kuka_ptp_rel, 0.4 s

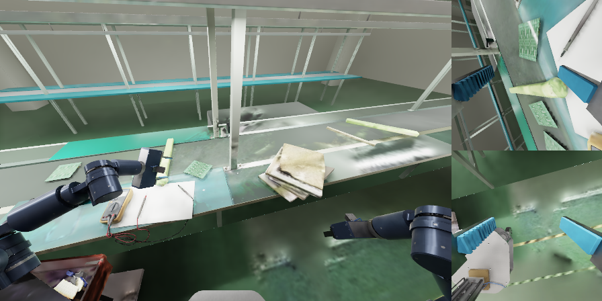R joints 121 -67 60 133 34 -127 -131, 385 -423 100, 31 1 -95, 1 -100 -1, 92. L joints -126 -59 146 -112 -17 67 47, 668 293 174, 69 -28 -66, -62 23 -75, 92. Torso joints 491. Base. Camera 149 1 675, 80 0 -61, 0 -100 0

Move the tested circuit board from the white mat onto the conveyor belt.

SET_base({forward 16.1, left -7.9, turn_left -1.09})
